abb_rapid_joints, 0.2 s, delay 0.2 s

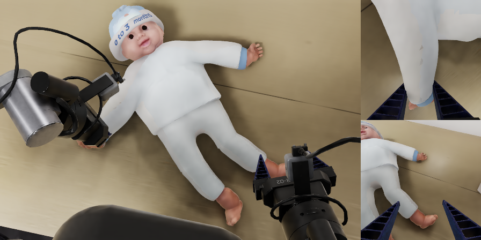R joints 30 -36 12 -141 -17 43 -85, 285 -210 147, 73 26 -64, 36 -93 4, 81. L joints -20 49 -39 -107 51 66 83, 287 164 30, 11 -31 -94, -60 -78 18, 42. Camera 164 -32 1055, 16 3 -99, 19 -98 0
T_ROB_R: MoveAbsJ [30.5,-35.8,12.1,-140.6,-16.6,42.6,-85.4], vmax, fine, tool0;
T_ROB_R: g_MoveTo 80.6;
T_ROB_L: MoveAbsJ [-19.5,48.9,-39.4,-106.9,50.6,66.0,82.7], vmax, fine, tool0;
T_ROB_L: g_MoveTo 42.3;

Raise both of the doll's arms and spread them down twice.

T_ROB_R: MoveAbsJ [5.3,-49.9,17.3,-128.4,-37.7,50.4,-92.3], vmax, fine, tool0;
T_ROB_R: g_MoveTo 80.0;
T_ROB_L: MoveAbsJ [-26.3,49.1,-37.4,-91.1,65.4,62.1,110.8], vmax, fine, tool0;
T_ROB_L: g_MoveTo 37.5;
